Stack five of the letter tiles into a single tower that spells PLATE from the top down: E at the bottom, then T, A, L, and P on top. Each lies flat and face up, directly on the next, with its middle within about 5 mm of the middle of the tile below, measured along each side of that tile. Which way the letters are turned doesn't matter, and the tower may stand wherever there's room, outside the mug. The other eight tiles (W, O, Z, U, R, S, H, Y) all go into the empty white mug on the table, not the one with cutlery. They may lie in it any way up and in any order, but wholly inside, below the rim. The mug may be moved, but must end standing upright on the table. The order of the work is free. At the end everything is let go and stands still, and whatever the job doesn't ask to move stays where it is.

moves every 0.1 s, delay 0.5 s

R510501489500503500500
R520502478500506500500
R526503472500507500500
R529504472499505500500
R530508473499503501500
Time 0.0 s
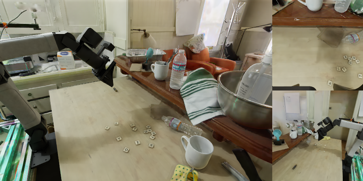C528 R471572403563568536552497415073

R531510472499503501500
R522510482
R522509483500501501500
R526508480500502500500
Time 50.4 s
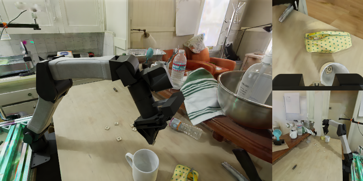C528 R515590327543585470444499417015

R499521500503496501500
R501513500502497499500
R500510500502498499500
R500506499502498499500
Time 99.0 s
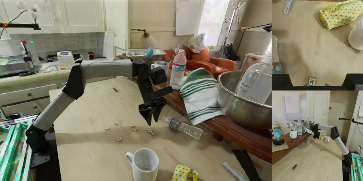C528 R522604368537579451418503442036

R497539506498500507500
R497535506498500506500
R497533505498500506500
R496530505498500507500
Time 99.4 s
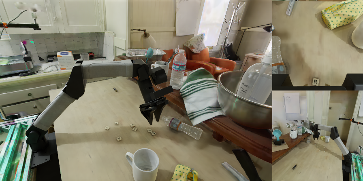C528 R524605370539578452418506443036

R496529504498500506500
R497529504498500506500
R497528504498500506500
R497525504498500505500
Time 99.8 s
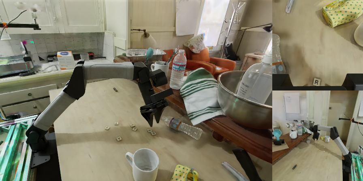C528 R524608370538579452418505443036

R497517502498500504500
R499507500
hold
R501497498
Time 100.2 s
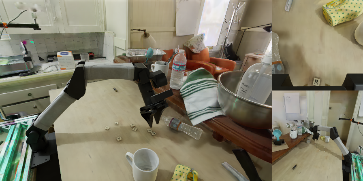C528 R524612371536580451418502443036

R501497499
R500497499
R501498500
R500498500
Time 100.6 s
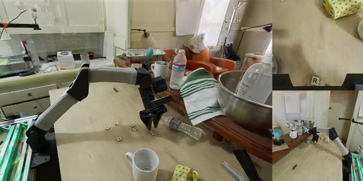C528 R523616372534580450418499443036

R500498500
R500498500
R500498500
R500498500
R502503499
R503506499
R502510499
R501512498
R499511497
R499512497
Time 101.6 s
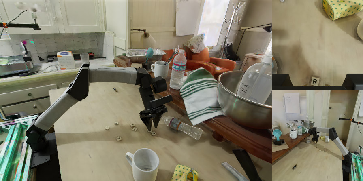C528 R524615372535579450418500443036

R498514497
R499515497
R498513497
R498510497
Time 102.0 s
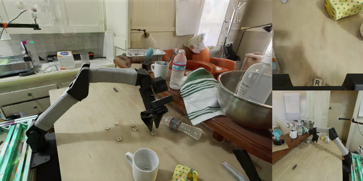C528 R525617372536579450418501443036

R498508497
R498507497
R498507497
R498507497
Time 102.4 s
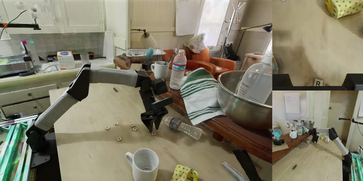C528 R525619372536579450418501443036

R499507498
R499506498
R499505499
R499503500
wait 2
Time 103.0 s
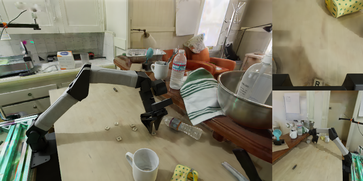C528 R525620372535579450418500443036

hold
hold
R500500500501500500474
R500500500501500500474
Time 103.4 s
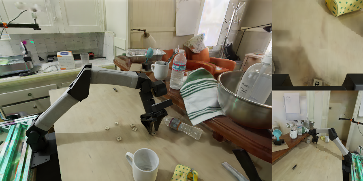C528 R524621372535579450418500443036

R500500501501500500487
R500500501500500500495
R500500501500500500495
R500500500500500500495
R504485501501500496504
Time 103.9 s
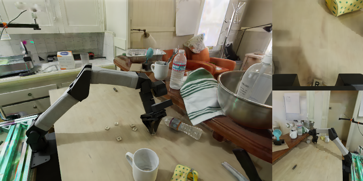C528 R524621372535579450418500443016

R508469502502500491500
R508453493502501490500
R506437484501503488500
R499426468499503489500
R500433472499502489500
R494432463498502491500
R490435456498501493500
R487434448498500494500
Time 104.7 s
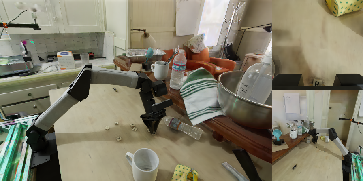C528 R524619371534580450418500443016

R488437447499500494500
R488442452500499495500
R490449462501498496500
R490455466502497497500
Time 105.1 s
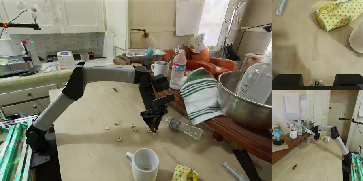C528 R522607358534578448416500446016

R491457465502497497500
R490462463502497497500
R487471462502497499500
R482482463503496502500
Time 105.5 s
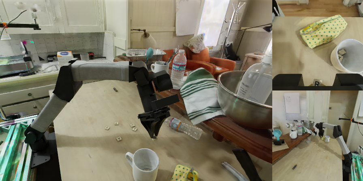C528 R519598342531579447415498448016

R484485471502495502500
R489494477502494501500
R492502481502494500500
R496514490503495500500
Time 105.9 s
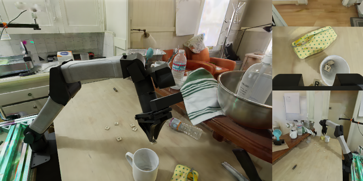C528 R515590328530581450415499447016

R496513497503496499500
R498504501502497496500
R499494503501498495500
R498487502501499494500
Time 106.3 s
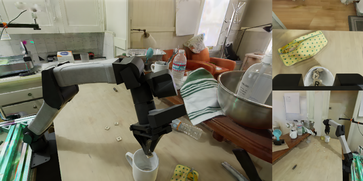C528 R513594319528584453417497445016

R499484500500500494500
R498485500500500494500
R498488500500500495500
R498489501500500496500
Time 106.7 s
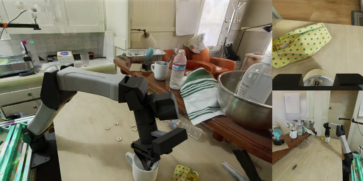C528 R513607318524587458419495442016

R498489501500500496500
R498491501500500497500
R497493500
R497492500
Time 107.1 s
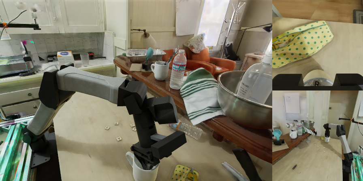C528 R513609318526587458418497442016

R496492500
R496492500
R496492500
R496492500
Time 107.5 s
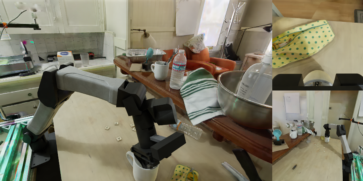C528 R514609318528587459419498442016

R496492500
R497492499
R498492499
R499493499
R499493499
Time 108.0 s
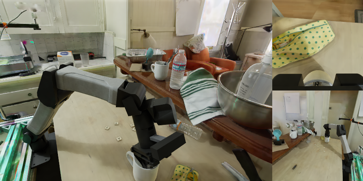C528 R513609318528587459419498442016

R500493500
R501493500
R501494500
R501495500
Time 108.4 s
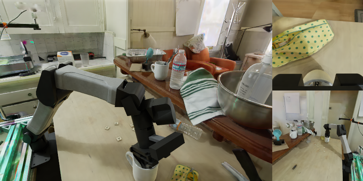C528 R513609318527587459418498442016

R501496500
R501497500
R501498500
hold
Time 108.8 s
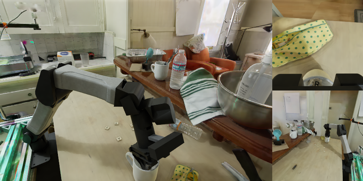C528 R512608318528587459418499442016

R502499500
R502499500
R502499500
R502498500
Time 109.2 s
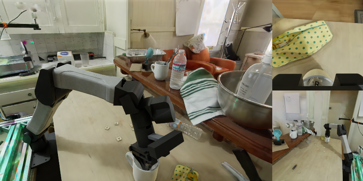C528 R512608318528587459418499442016

R502499500
R502499500
hold
hold
R501499500500500499514
R501500500500500499508
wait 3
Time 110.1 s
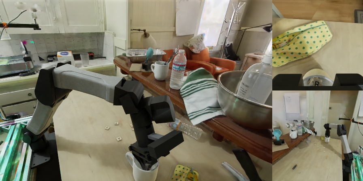C528 R512607318528587459418499442016

hold
R499502500
R498489501500500498500
R498475501499500495500
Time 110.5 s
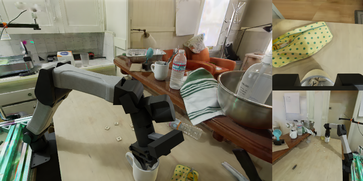C528 R513607318529586458418499442021

R503462501498499493500
R507453500497499493500
R507449505497495495500
R504450509497491497500
R500476523498484503500
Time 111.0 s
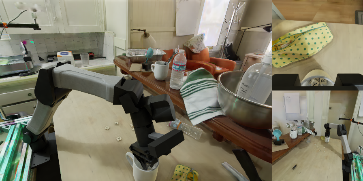C528 R513605318531586458418501442021

R500501537500478508500
R501522545501475512512
R500527546501473512512
R501522540500474508505
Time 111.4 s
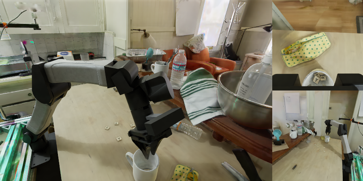C528 R513586318538582457420506440021

R502514536500474505500
R501509535500474503500
R502509535500473503500
R502514536500473504500
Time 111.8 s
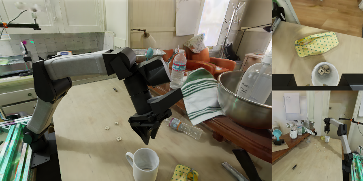C528 R514587330541584466435501424035

R503519536500473505500
R503523536500473506500
R503524537500472506500
R504523536500473505500
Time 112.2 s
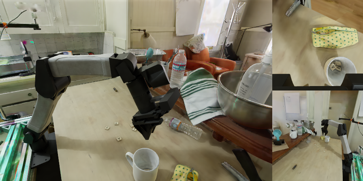C528 R515591340547585477455500411034

R504524535499473505500
R504527537499474506500
R504532538499474507500
R505539538499478508500
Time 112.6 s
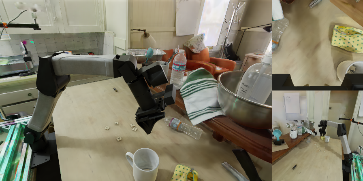C528 R517594350549586489480499402034

R506545535499483508500
R505546530499488508500
R501541522499492508500
R499540515498495508500
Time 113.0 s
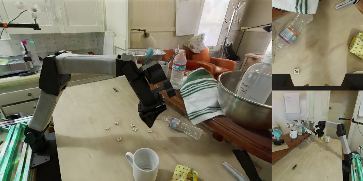C528 R518595361551586502505499400034

R499540511498497508500
R499542509498498509500
R498542508498499509500
R498540507498499508500
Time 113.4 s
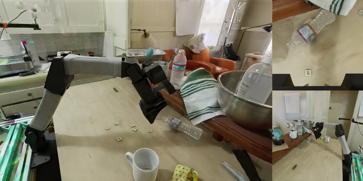C528 R521601370549587509519499402034

R497538507498499508500
R497537507498499508500
R497538507498500508500
R496536506498500508500
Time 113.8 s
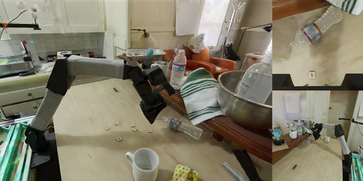C528 R521604373548587510521499402034

R496534504499500508500
R496531503499500508500
R496530503499500507500
R497530502498501507500
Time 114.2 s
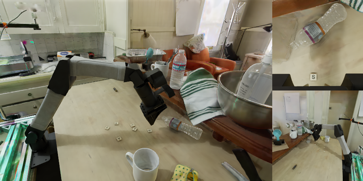C528 R522607374548587510522499402034

R496530502498501507500
R496525502499501507500
R497515501499500504500
R499504500
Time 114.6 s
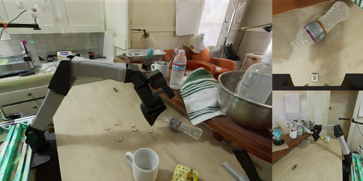C528 R522608375548587510522499403034

R500498499
R500497500
R500497500
R500497500
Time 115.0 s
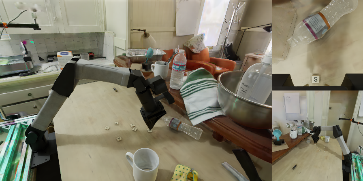C528 R521616375542590510522500403034

R500498500
R500498500
R500498500
R500498500
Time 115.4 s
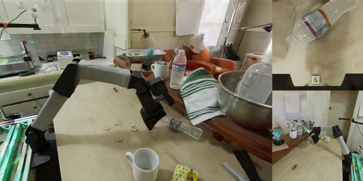C528 R520616375542590509522499403034

R500498500
R500498500
R501503501
R502506501
R503509502
R503509502
R502508501
R501510501
R502512500
R501514500
R501513500
R500510500
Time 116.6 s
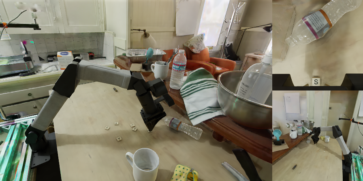C528 R521618376542590509523499403034

R501508500
R501508500
R501508500
R501508500
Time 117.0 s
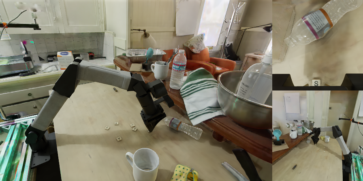C528 R521619376543590509523499403034

R500508500
R500508500
R500506500
R500503500
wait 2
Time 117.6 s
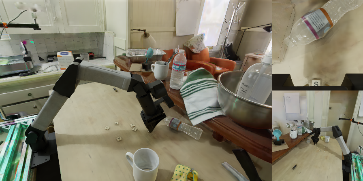C528 R522620376543590509523499403034

hold
R500499500500501500476
R500499500500501500476
R500499499500501500490
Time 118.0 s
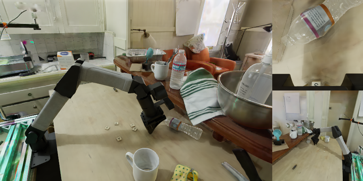C528 R521622376542590509523499403034

hold
hold
hold
R505484500500500495505
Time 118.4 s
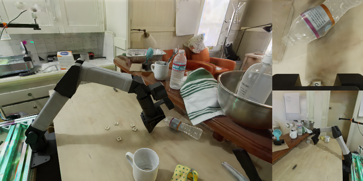C528 R521622376542590509522499402015

R509468501501500491500
R510451491501502489500
R509435481502503488500
R505423466501504487500
R506430470501503486500
R501430461501503486500
R497439461501502489500
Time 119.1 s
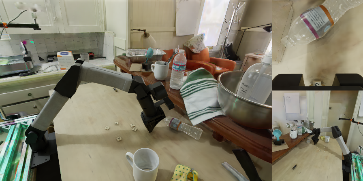C528 R522621376542590509522499402015

R494445461500501491500
R496446460500501490500
R496450459500500491500
R496452459501500491500
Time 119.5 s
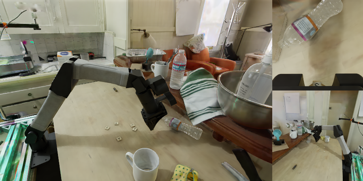C528 R522609367547588506516498401015

R497455461500500492500
R497456462500499492500
R499457462500498491500
R499462461500498492500
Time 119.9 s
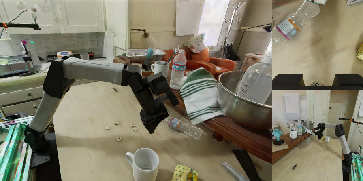C528 R520603354547588503511498401015

R500473471500498494500
R496485471500496498500
R491493468501495502500
R493495471501494501500
